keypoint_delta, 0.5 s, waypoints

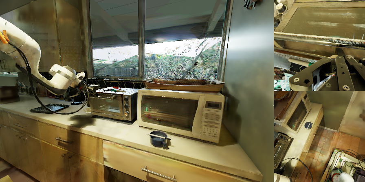R -332 184 895, 60 61 52, -77 25 59, 0. Camera 431, 0 17 99, 100 0 0

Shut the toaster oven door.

R511492531498508492498508492
